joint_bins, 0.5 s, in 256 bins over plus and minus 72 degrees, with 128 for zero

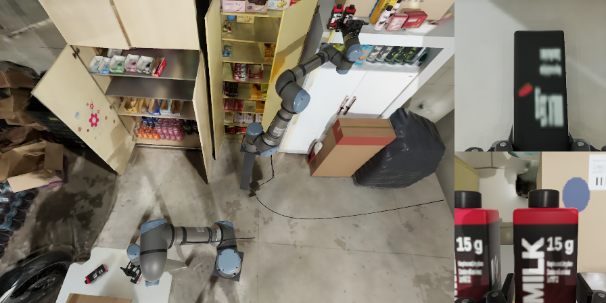R joints 137 -109 -65 -5 140 1, -422 -992 915, 13 -99 1, -99 -13 0, 62. L joints -69 -140 -114 -8 103 -57, 560 570 24, 5 25 -97, 98 -19 0, 43. Camera -11 518 1725, 11 -48 -87, -98 -22 0

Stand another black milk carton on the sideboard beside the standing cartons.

114 137 117 130 141 129 178 126 144 124 115 129 129 10
